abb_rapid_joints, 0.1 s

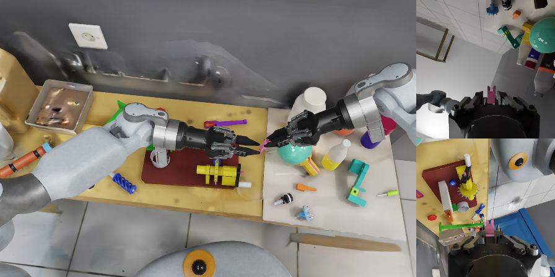R joints 19 5 -63 100 -114 25 66, 396 -224 292, 10 83 -54, -89 32 33, 16. L joints -8 -65 68 -77 95 -3 -57, 396 -194 274, -35 -93 -9, 88 -30 -36, 28. Camera 84 -4 991, 45 -10 -89, -23 -97 0
T_ROB_R: MoveAbsJ [19.3,4.9,-63.2,100.0,-113.5,25.2,66.1], vmax, fine, tool0;
T_ROB_R: g_MoveTo 16.4;
T_ROB_L: MoveAbsJ [-8.3,-64.6,68.0,-77.1,94.8,-2.7,-56.9], vmax, fine, tool0;
T_ROB_L: g_MoveTo 28.1;

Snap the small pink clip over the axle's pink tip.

T_ROB_R: g_MoveTo 0.0;
T_ROB_L: MoveAbsJ [-8.8,-62.2,68.0,-76.5,94.9,-2.7,-59.4], vmax, fine, tool0;
T_ROB_L: g_MoveTo 28.4;
